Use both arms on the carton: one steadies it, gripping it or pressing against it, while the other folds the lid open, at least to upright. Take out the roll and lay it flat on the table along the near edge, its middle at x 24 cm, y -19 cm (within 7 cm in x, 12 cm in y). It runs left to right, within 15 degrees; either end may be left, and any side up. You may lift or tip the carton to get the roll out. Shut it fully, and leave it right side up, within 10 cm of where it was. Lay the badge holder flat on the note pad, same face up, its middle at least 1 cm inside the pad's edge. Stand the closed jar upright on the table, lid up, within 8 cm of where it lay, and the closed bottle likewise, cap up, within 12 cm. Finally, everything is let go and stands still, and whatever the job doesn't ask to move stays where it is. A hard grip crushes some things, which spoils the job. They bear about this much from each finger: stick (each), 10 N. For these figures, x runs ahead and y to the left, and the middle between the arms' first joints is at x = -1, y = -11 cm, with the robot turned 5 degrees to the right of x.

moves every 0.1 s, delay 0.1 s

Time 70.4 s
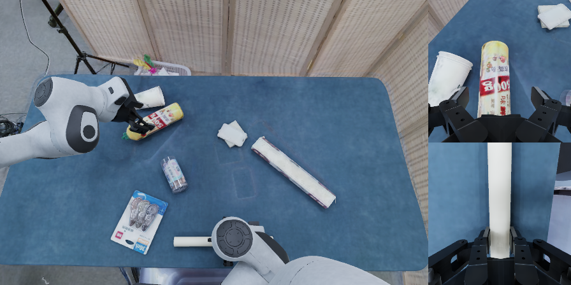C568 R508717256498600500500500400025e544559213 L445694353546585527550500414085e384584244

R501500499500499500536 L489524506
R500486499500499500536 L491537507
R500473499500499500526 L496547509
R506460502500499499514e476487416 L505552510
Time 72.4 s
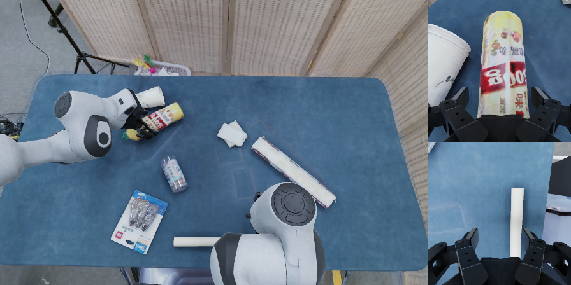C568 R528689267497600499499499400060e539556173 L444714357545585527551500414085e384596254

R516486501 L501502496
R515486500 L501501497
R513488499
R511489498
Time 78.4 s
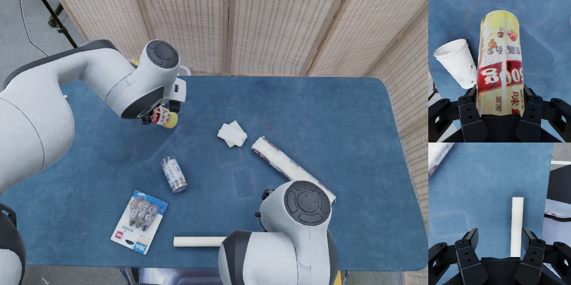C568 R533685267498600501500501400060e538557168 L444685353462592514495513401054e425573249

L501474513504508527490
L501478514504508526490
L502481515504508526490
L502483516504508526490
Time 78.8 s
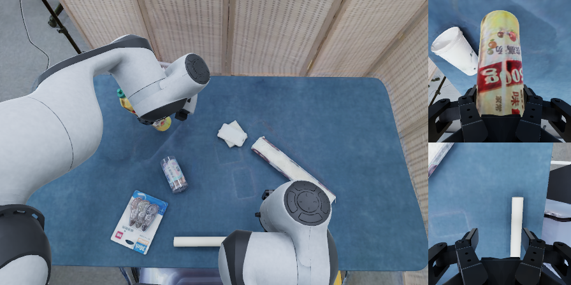C568 R533685267498600500500500400060e538557168 L444683353441579518481508402054e431574250

L502484516504509526490
L503484516505507521490
L504484516506505517490
L503483515506504514490
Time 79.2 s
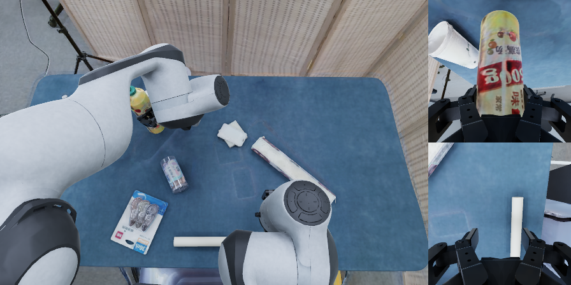C568 R533685267498600500500500400060e538557168 L443684353427564524469500405054e436577253

L502482515506503512490
L502483514507502510490
L502485514507502509490
L503487514507501507490
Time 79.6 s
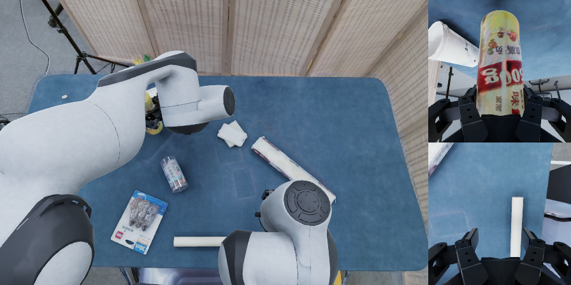C568 R533685267498600500500500400060e538557168 L443685354422557527465497406054e439579255

L503488513507500505490
L504490513507500503490
L504492513508499503490
L504493514508499503490
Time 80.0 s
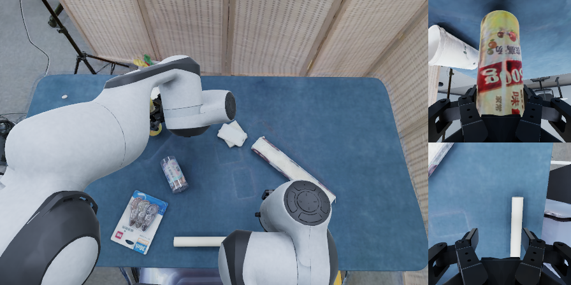C568 R533685267498600500500500400060e538557168 L443688354421555527464495407054e439581256

L505495514508500503490
L505496514508500503490
L505495514508500502490
L505494515508500502490
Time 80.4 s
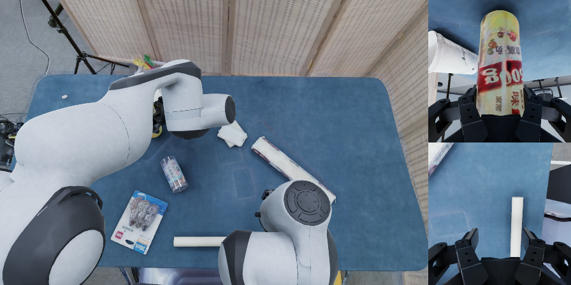C568 R533685267498600500500500400060e538557168 L443692353421554527465495407054e440583258

L505493515507500502490
L505496515507500501490
L505499514507500501490
L505501514507500501490
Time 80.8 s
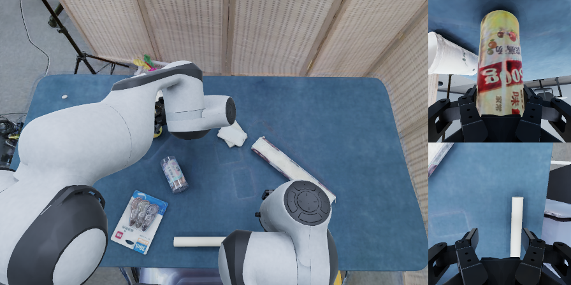C568 R533685267498600500500500400060e538557168 L443692354420554528465495407054e440583258

L505501514507499501490
L505501513507499501490
L505501513507499500490
L505501513507499500490
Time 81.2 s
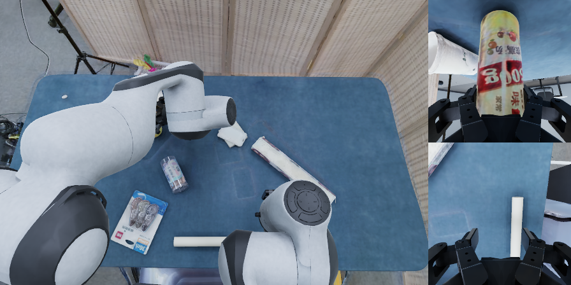C568 R533685267498600500500500400060e538557168 L443692354420553528464495407054e441584258

L505501513507499500490
L505501513506499500490
L505501512505500500490
L504501509503500500490
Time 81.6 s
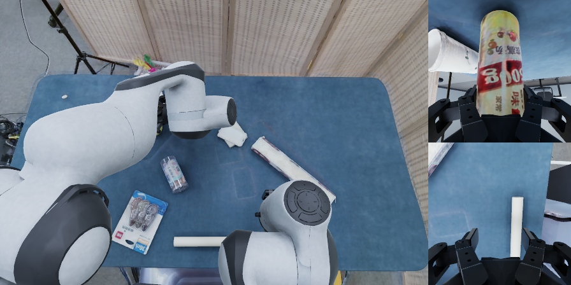C568 R533685267498600500500500400060e538557168 L443692355420552529465498406055e441584259

L503501505
L502501502
hold
hold
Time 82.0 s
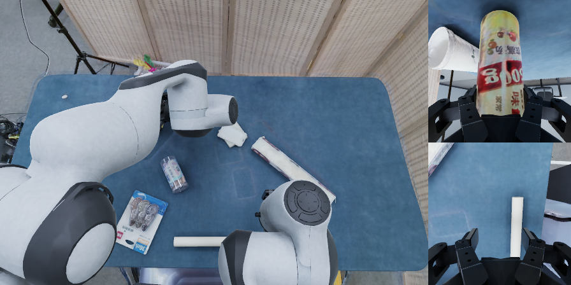C568 R533685267498600500500500400060e538557168 L444692357419551530465500406055e442586260

hold
hold
L501501498500501499531
L501501498500501499531
L501501498500501499531
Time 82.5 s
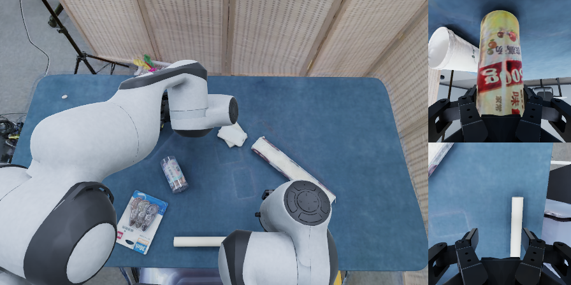C568 R533685267498600500500500400060e538557168 L444692357419551530465501406057e442586260

L500500498500500500525
L498497498500500501513
L498494498
L498494498
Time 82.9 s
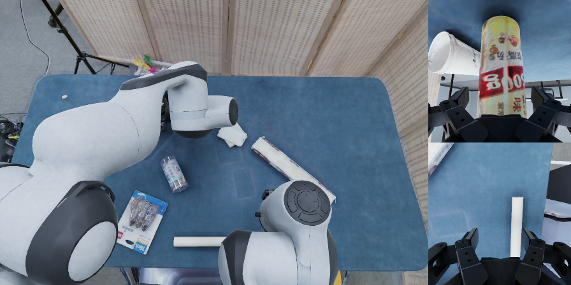C568 R533685267498600500500500400060e538557168 L444694357420552530465501406085e442586260

L498494498
L498494498
L498494498
L498494498
L498495498
L499497497
L499499497
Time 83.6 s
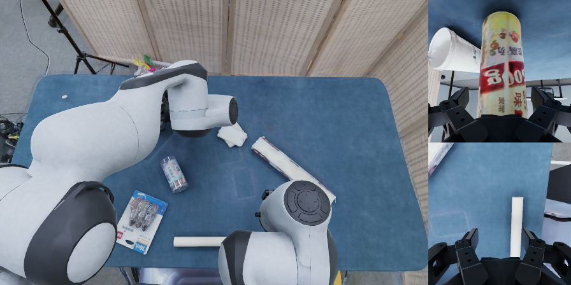C568 R533685267498600500500500400060e538557168 L444692358420551531465502406085e442586260

L500501497
L508493495
L517485493
L524478491
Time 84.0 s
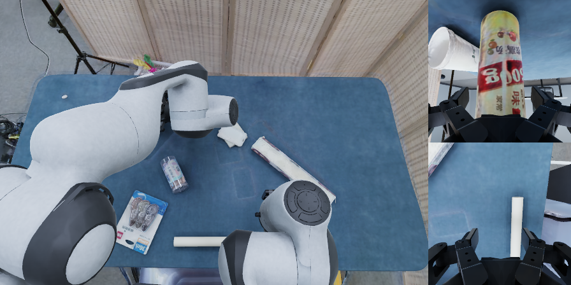C568 R533685267498600500500500400060e538557168 L444692357419551531465501406085e442585259

L529474488
L529471487
L526470487497499498500
L518458489497499498500
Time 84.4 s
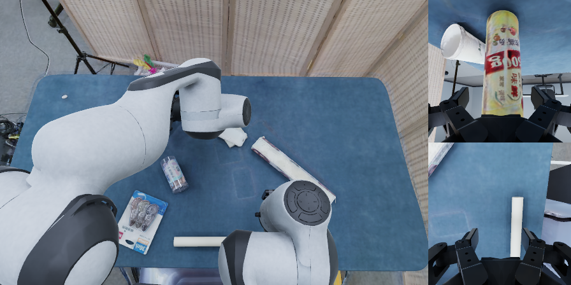C568 R533685267498600500500500400060e538557168 L452684355419549533464502407085e445582256

L512446492497499498500
L507435494497498498500
L504429495497498498500
L506445489496501496500
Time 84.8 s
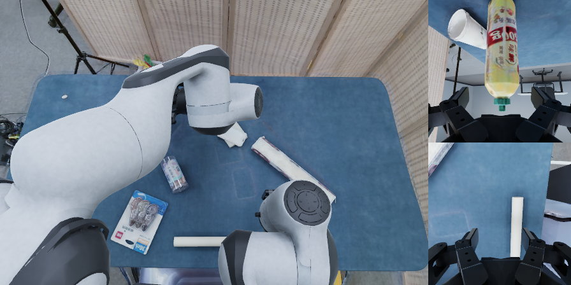C568 R533685267498600500500500400060e538557168 L456667353419549532464502407085e445576250

L508464484494504493500
L510496474491509490500
L510521466488513487500
L506527470490512489500
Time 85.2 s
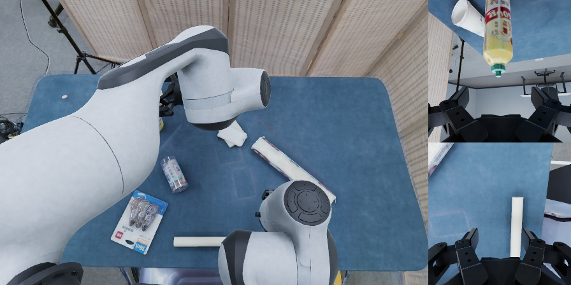C568 R533685267498600500500500400060e538557168 L458655349423554534459500409085e443569241

L504531468490512489500
L505531467489513488500
L507526472490512488500
L507526469490513488500
